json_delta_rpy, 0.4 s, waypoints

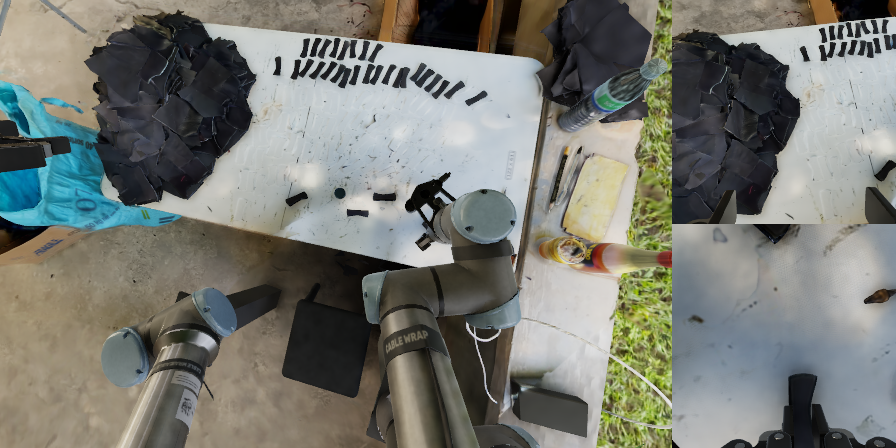R 457 -236 28, 1 0 -100, 84 -54 1, 16. L 372 370 427, 49 3 -87, 0 -100 -3, 87. Camera 358 -104 724, 6 16 -99, 30 -94 -13

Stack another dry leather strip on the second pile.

{"right": {"position": {"x": 0.0, "y": 0.0, "z": 9.7}, "rotation": {"roll": 0.0, "pitch": 0.0, "yaw": -0.1}, "grip": 0.12}, "left": {"position": {"x": 0.0, "y": 0.0, "z": 0.2}, "rotation": {"roll": 0.0, "pitch": -0.1, "yaw": 0.1}, "grip": 1.00}}
